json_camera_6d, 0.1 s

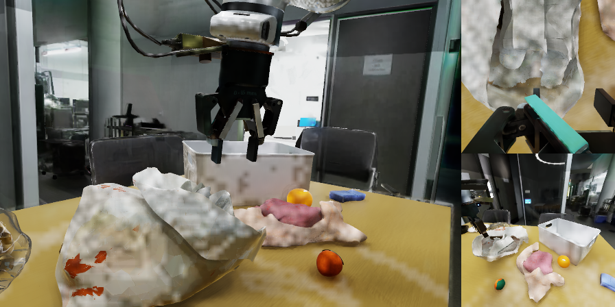R 6 5 500, -11 96 27, 87 -4 49, 61. Camera 294, 5 -99 -15
{"arm": {"position": [0.006, 0.005, 0.500], "rotation": [-0.478, -0.290, 0.829, 0.871, -0.035, 0.490], "gripper": 0.061}}

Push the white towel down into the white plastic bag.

{"arm": {"position": [0.007, 0.003, 0.504], "rotation": [-0.461, -0.293, 0.838, 0.884, -0.075, 0.460], "gripper": 0.062}}
